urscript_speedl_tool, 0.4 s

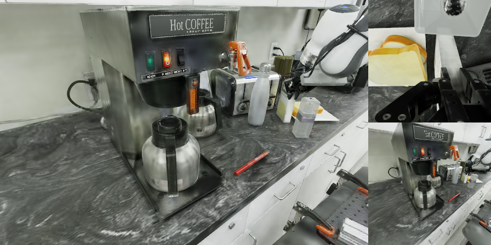R 447 301 757, 2 91 41, -100 0 6, 20. Camera 428, -1 48 88, 100 2 0

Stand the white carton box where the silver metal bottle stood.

speedl(in_tool([-0.044, -0.001, -0.102, 0.00, 0.02, 0.01]), a=5)
rq_move(255)
